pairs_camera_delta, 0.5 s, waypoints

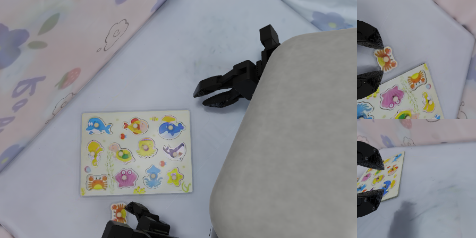R 59 -53 821, -76 26 60, 65 44 63, 37. L -138 252 809, -55 -5 84, 35 -92 17, 40. Camera 883, 0 -19 -98

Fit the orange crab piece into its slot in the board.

R: position x=+0 y=+0 z=+0 rotation rx=+0.0 ry=+0.0 rz=+0.1 grip=+1 | L: position x=-12 y=+3 z=+24 rotation rx=+0.0 ry=-0.4 rz=+0.3 grip=-14
